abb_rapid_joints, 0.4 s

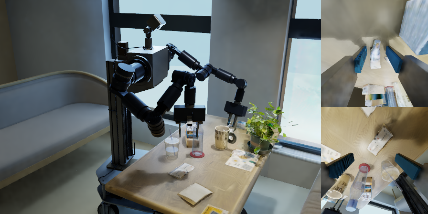R joints 156 -67 42 104 73 -125 -42, 435 -369 211, 0 0 -100, -94 -33 0, 83. L joints -148 -96 118 -15 -42 79 -67, 591 302 17, -17 -30 -94, 85 -52 2, 37. Torso joints 518. Base. Camera 771 -1795 899, -31 89 -34, 95 33 0
T_ROB_R: MoveAbsJ [155.8,-66.9,42.5,103.7,72.5,-125.0,-42.5], vmax, fine, tool0;
T_ROB_R: g_MoveTo 82.6;
T_ROB_L: MoveAbsJ [-148.3,-95.8,118.3,-15.4,-41.8,78.9,-67.0], vmax, fine, tool0;
T_ROB_L: g_MoveTo 37.3;
Set_torso [517.8];
Set_base [0.0,0.0,0.0];

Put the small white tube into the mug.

T_ROB_R: MoveAbsJ [156.9,-67.2,43.0,103.6,73.6,-126.0,-41.8], vmax, fine, tool0;
T_ROB_R: g_MoveTo 82.7;
T_ROB_L: MoveAbsJ [-149.1,-95.8,118.3,-15.3,-42.1,79.8,-67.1], vmax, fine, tool0;
T_ROB_L: g_MoveTo 31.5;
Set_torso [509.2];
